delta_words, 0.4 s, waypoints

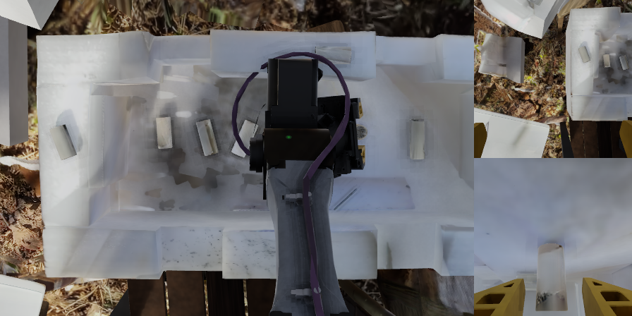R 134 833 -46, 57 82 5, -9 0 100, 36. L -313 480 -167, -2 88 48, 100 1 1, 93. Camera 869, -3 99 -10, 100 3 0

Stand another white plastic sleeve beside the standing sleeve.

R left 22 up 37 near 7 cw 5 tipleft 3 open 1
